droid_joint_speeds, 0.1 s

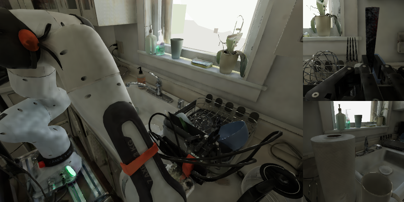R joints -61 23 -14 -130 115 81 31, 398 -482 208, 97 -2 24, -2 -100 -3, 12. Camera 4 -594 577, 58 61 -54, 73 -69 -1

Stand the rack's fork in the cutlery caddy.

[0.00, 0.08, 0.00, 0.02, -0.01, -0.03, -0.05, 0.99]
